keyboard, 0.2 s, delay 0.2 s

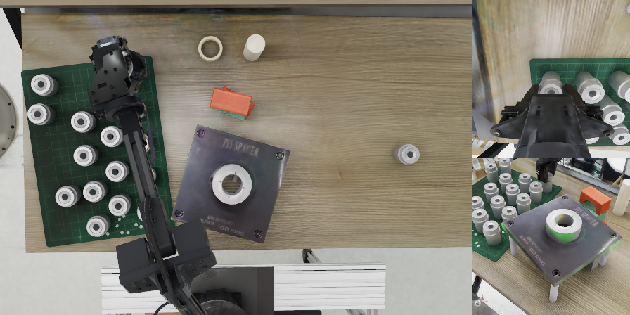R -132 814 93, 0 100 -1, 13 -1 -99, 30. Camera 866, 5 100 -5, 100 -5 0

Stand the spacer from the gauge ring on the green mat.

> d2 r1 s1 i1 z12
